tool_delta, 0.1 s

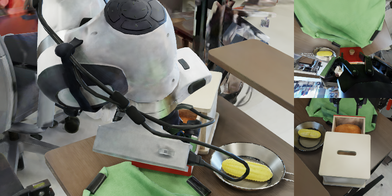R 26 508 658, 12 90 41, -96 -1 29, 67. Camera 592, 0 52 85, 100 0 0

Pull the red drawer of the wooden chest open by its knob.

R509508434500502499521
